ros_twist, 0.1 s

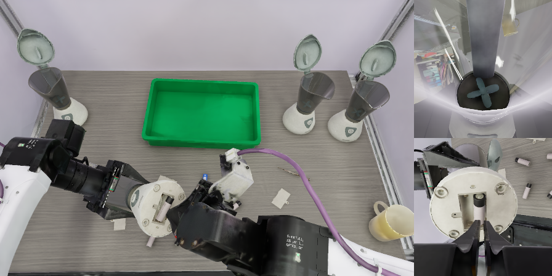R 150 61 312, 64 50 -59, -6 -73 -68, 6. L 201 142 245, -4 -72 -69, 91 -32 28, 61. Camera -3 7 850, 50 -1 -86, -1 -100 1

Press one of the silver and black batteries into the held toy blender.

right_twist: {linear: {x: 0.008, y: 0.016, z: -0.007}, angular: {x: 0.04, y: -0.02, z: 0.04}}
right_gripper: {position: 0.005}
left_twist: {linear: {x: 0.000, y: 0.000, z: 0.000}, angular: {x: 0.00, y: 0.00, z: 0.00}}
left_gripper: {position: 0.021}
